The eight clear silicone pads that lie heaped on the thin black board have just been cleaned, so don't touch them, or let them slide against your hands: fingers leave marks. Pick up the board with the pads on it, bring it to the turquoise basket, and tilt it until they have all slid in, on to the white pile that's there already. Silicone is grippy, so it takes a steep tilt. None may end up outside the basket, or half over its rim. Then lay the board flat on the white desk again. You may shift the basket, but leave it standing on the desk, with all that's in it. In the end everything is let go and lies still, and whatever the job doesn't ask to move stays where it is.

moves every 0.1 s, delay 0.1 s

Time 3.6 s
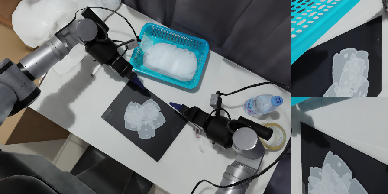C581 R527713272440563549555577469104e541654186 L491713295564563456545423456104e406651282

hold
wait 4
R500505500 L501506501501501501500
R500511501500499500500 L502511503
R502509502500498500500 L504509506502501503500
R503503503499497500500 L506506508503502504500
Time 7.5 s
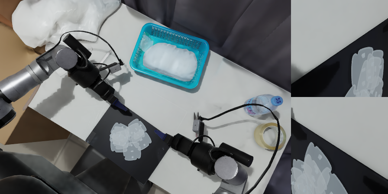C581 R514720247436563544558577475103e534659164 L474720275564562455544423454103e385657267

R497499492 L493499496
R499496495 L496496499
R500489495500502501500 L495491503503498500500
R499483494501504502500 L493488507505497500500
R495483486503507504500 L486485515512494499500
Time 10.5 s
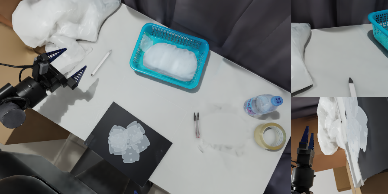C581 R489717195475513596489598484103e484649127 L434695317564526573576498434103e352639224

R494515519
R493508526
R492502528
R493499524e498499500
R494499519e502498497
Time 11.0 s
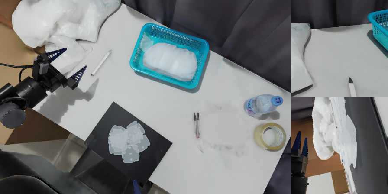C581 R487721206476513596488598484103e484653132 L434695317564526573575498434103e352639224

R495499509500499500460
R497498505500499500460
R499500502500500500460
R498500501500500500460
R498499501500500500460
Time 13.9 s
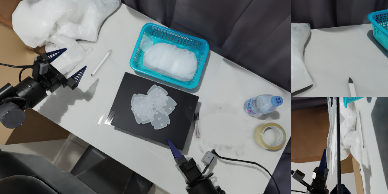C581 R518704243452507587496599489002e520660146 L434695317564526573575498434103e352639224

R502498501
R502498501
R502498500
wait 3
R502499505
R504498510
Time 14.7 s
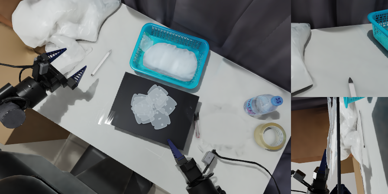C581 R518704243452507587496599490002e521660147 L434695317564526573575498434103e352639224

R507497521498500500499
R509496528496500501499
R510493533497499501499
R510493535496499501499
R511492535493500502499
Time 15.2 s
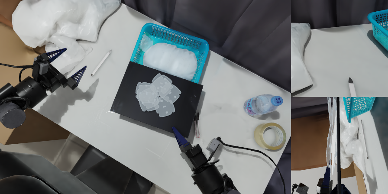C581 R523702256451510587494599485002e526660153 L434695317564526573575498434103e352639224

R510490534492500502499
R507485528491499502499
R505482522489499503499
R503480515488499503499
R501479511488499503499
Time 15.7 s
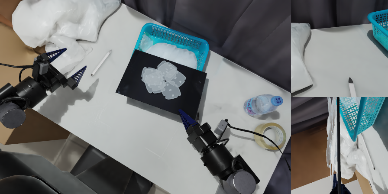C581 R528695270450524584487593466002e536657160 L434695317564526573575498434103e352639224

R501480509489499503499
R501480510489500503499e517488506
R502482511490500502499e516489509
R503482511492499502499
R503485510492499502499
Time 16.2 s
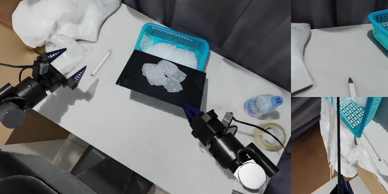C581 R529685275448538576481582446002e547649163 L434695317564526573575498434103e352639224

R502486510492500503499
R502487510492500502499
R503488510492500502499
R503489511492500502499
R504491511493500502499
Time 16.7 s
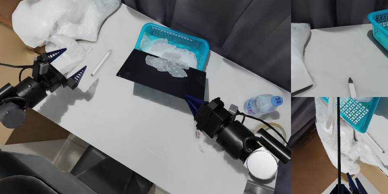C581 R530678280445547569476571434002e554643170 L434695317564526573575498434103e352639224

R504492510493500502499
R504492509493500502499
R504493509494500501499
R504494508495500501499
R504496507495500501499
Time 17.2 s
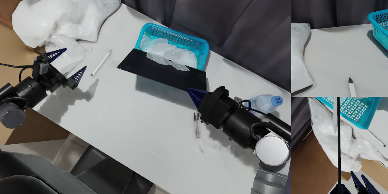C581 R531674284443552564475562426002e557638178 L434695317564526573575498434103e352639224

R504496507496500501499
R503494506497500501499
R502492505497501501499
R501485504497501501499
R501480502497500500499
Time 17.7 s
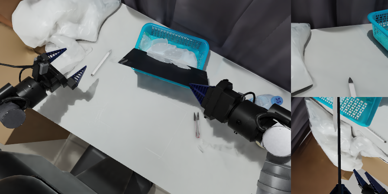C581 R533670287442556560473555421002e559634183 L434695317564526573575498434103e352639224

R500477501
R500478500
R500478499
R500478499
R500485499
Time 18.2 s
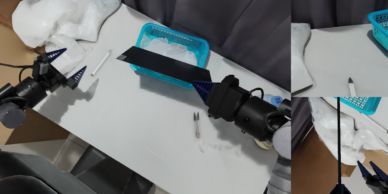C581 R533660286442557558473554420002e562629184 L434695317564526573575498434103e352639224

R500490500
R500496500
R500498501
hold
hold
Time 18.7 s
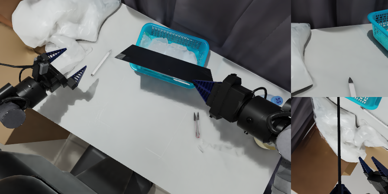C581 R532656286442557558473555421002e562628182 L434695317564526573575498434103e352639224

hold
hold
R495503490502502500499
R489507478504504499499
R476517456507507497499
R465521441511510495499
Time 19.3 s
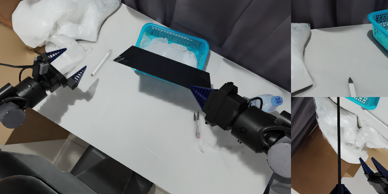C581 R529659278448553567469561427002e558630166 L434695317564526573575498434103e352639224

R454529428512510494499
R450531426513511494499
R450534431513510494499e422502410
R453535437513511493499e403501423
R465537453510510495499
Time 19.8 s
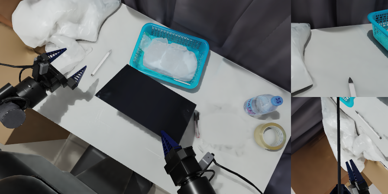C581 R509673248466541585469580449002e536632126 L434695317564526573575498434103e352639224

R473540463509508495499e405508473
R477554468509507494499e399518493
R477566469510506493499e399524511
R478572472511506493499e416528525
R480573475511506493499e440530534
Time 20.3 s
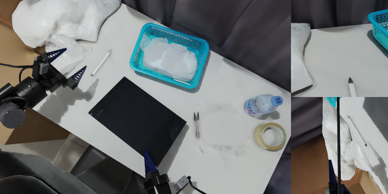C581 R496697232479527594476592468002e496640118 L434695317564526573575498434103e352639224

R485559481508505495499e467525530
R490543488504504498499e488519521
R496520495
R498505498
hold
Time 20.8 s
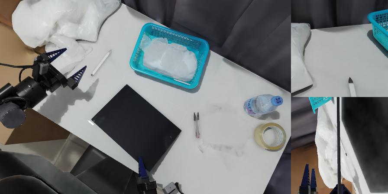C581 R493714226485521597480595476002e484648126 L434695317564526573575498434103e352639224

hold
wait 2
R499505501496498495514
R499510503493497490514
R498512504491496487527
R498513504490495486519e512493489
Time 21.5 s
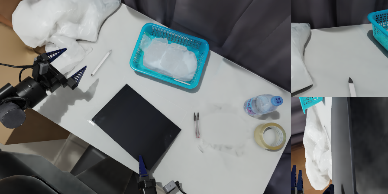C581 R492717227485529594490595469018e484647125 L434695317564526573575498434103e352639224

R499512504492496488526e514495492
R497511504494497491517
R498503499495499496522
R500495495495499499515
R501493489492499498526
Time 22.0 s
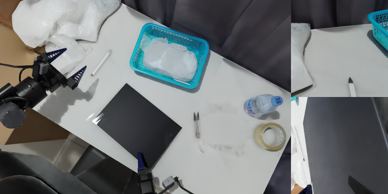C581 R492722227486545588506589456061e491643120 L434695317564526573575498434103e352639224

R501492487490500498519
R500491486491500498526
R500490485491499498517
R500484484494499499516
R502476485497499499509
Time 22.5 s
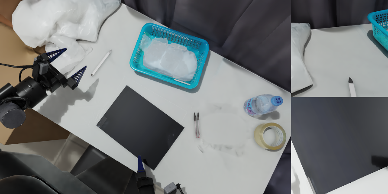C581 R493717219487559580509581442099e502633113 L434695317564526573575498434103e352639224

R503478486499500499505
R503481489
R502491494
R502498498
hold
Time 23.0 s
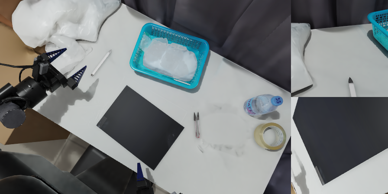C581 R494710215487560579509580441103e502625109 L434695317564526573575498434103e352639224

hold
hold
hold
hold
hold
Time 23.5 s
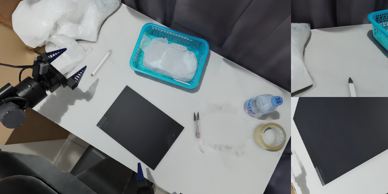C581 R494710215487560579509580441103e502625109 L434695317564526573575498434103e352639224

hold
hold
hold
hold
hold
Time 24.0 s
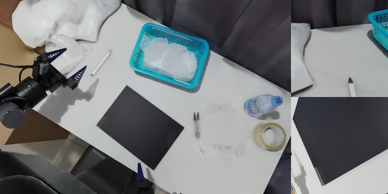C581 R494710215487560579509580441103e503625109 L434695317564526573575498434103e352639224

hold
hold
hold
hold
hold
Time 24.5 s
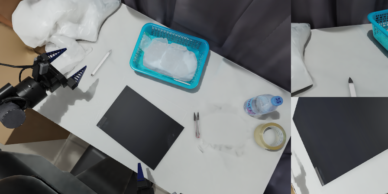C581 R494710215487560579509580441103e503625109 L434695317564526573575498434103e352639224

done
